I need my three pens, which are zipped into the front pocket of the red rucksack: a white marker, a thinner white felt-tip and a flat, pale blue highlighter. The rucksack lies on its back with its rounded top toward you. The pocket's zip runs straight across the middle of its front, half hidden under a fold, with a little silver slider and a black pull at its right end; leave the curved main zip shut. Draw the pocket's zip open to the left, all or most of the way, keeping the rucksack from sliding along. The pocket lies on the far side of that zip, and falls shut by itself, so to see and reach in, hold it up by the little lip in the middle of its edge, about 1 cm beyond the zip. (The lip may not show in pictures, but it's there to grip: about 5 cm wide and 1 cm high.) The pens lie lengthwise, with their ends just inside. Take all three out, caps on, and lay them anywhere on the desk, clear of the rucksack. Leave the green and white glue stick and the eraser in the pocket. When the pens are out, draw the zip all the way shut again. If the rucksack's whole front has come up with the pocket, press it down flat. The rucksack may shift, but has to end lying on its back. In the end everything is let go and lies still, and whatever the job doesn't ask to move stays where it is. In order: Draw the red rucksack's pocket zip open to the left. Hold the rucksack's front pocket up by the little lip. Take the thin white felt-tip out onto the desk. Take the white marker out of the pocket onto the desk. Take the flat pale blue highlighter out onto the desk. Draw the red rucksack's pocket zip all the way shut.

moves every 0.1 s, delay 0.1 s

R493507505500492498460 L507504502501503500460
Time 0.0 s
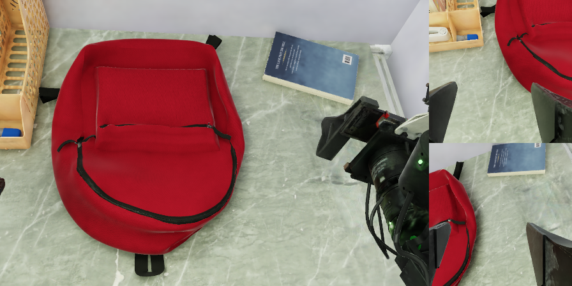C559 R567619332505529596596525487086 L438627311511539591599494491086

R487514510500485497460 L513509503501506500460
R481520515501479495460 L519513505502508500460
R478519519502475494485 L524512507504510500460
R474514520504472494489 L526507509506511499460
R473511520506471495500 L526504510507511499473
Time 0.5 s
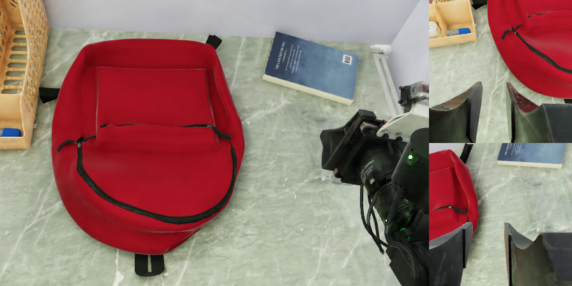C559 R562629336487534593597522506034 L443634311517542589599495484004

R473509519507470495500 L526502510508511499496
R473509519508470495500 L527502510508512499500
R472509519507470494500 L527503510508512498500
R472509518508470494500 L527502510508512498500
R473509518508470494500 L528502509508512498500
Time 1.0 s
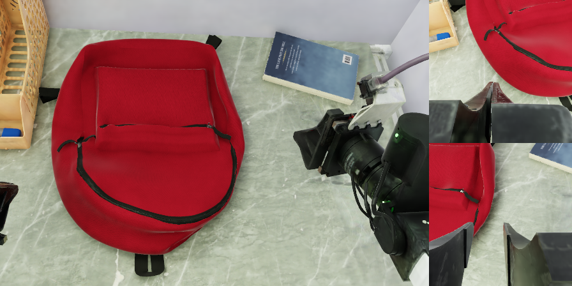C559 R553639342459536584591518537033 L451640314527541587596495473000

R475507518509470495500 L529501509509513498500
R476505519509470495500 L529500509509513498500
R475500520510470495500 L528500509509512498500
R475496522512470495500 L528500509509512498500
R476497522512470496500 L528499508509512497500
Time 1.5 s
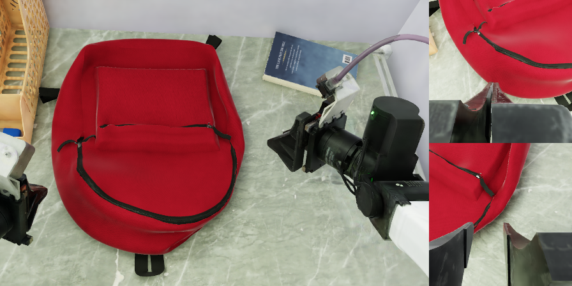C559 R546649346437539567577516562033 L458646316536540584593496462000

R476501520511470496500 L528499508509513497500
R476504519509470496500 L529499508509513497500
R476507516508470496500 L529499508509513497500
R476510513506470496500 L530499507510513497500
R482506506504477497500 L523495505509510497500
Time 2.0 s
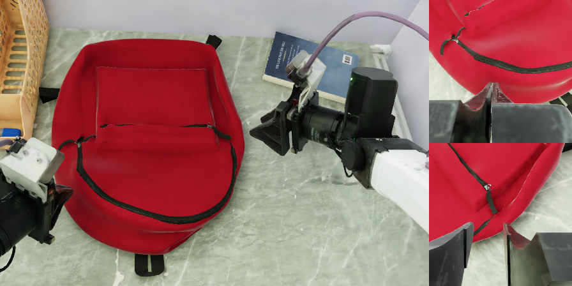C559 R538654355420539545551507586033 L467653319547538580587496451000

R482507503503479497500 L522493505509510497500
R482506500503480498500 L520491505509509497500
R482506503502480498500 L520493505508509497500
R486505501501484499500 L516495503507508497500
R488504498500486500500 L514494502507507497500
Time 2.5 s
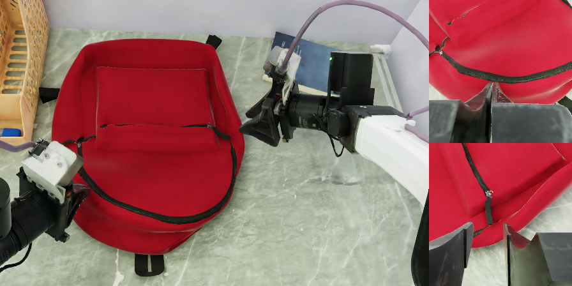C559 R533659359414542529533502594033 L472655321553536577583497444000

R489502497500487501500 L513493502507507497500
R488501499500487501500 L513493502506506498500
R488502499500488501500 L513494501506506498500
R489502498499488501500 L513494501506506498500
R489501497499489501500 L513494501506506498500
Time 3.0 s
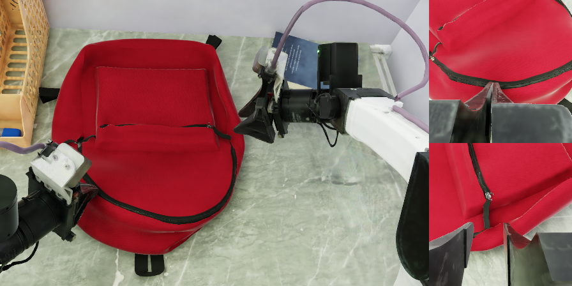C559 R531662360413544520523501597033 L475656321556534575581498441000

R490500498499490501500 L511494501505506498500
R491498495499492502500 L509493500505505498500
R492496494499494503500 L508492499505505498500
R494495494499495503500 L507491499505504498500
R494494496499496503500 L506492499504503499500
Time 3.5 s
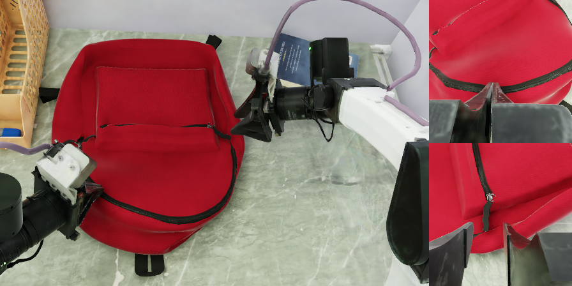C559 R530663360412545515517501599033 L476656322558532574579498439000

R494494496499496503500 L505494499504503499500
R494493497499497503500 L504494499503503499500
R495494498500497503500 L503495499503502499500
R496497498499498502500 L502497500
R498499499 L501498500
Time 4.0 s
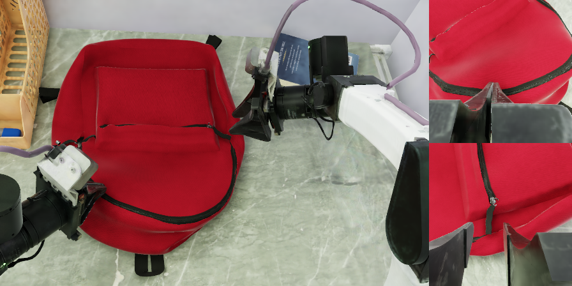C559 R528662360411544512514501599033 L478655322561530574577499437000

hold
hold
hold
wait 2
R498504500501508500500 L496508504
R496508500501516500500 L493516508
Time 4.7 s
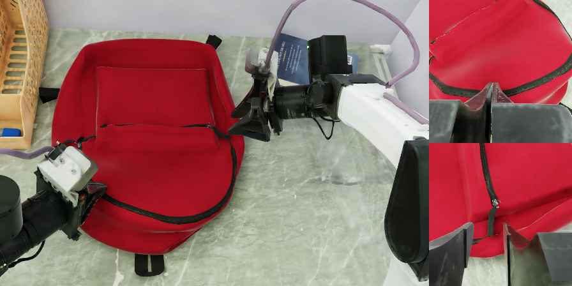C559 R528662360410543512514502599033 L478655322561529574577500436000

R495512500501523500500 L493527508
R495505506503527499500 L494532506
R499492517507523499500 L498519504
R503492517506518499500 L498519502
R506492516505512499500 L496525499
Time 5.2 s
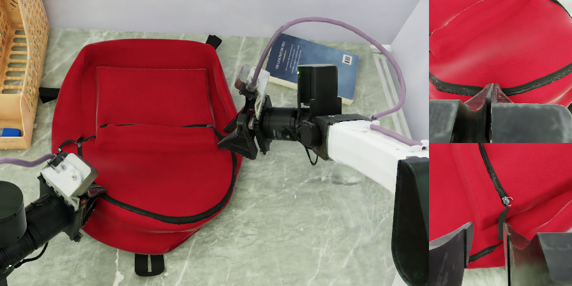C559 R524668356414544527532505595033 L478662324562526574577500436000

R507493511504509499500 L495530498496499502500
R506493507503507499500 L494530497494499503500
R506494505503506499500 L493534495492499505500
R505494503502505499500 L492537493490499506500
R503493503503503499500 L491540492490499506500
